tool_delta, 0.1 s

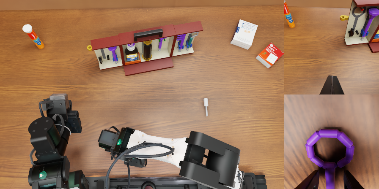R -11 902 81, 12 99 -1, 19 -1 98, 32. L -231 722 214, -1 49 87, 100 -2 2, 0. Camera 919, 0 95 32, 100 0 0

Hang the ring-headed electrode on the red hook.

R497500503499499500501 L500500500
